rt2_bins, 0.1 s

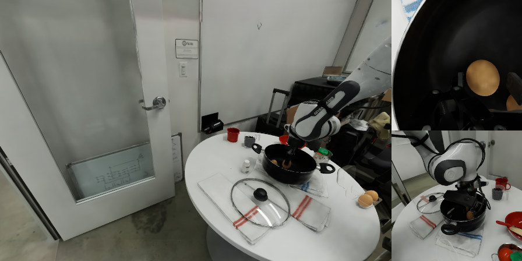R 605 -133 52, 0 0 -100, -17 99 0, 53. Camera 346 692 602, 71 -52 -47, -58 -81 2

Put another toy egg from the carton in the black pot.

0 128 128 128 128 128 128 94
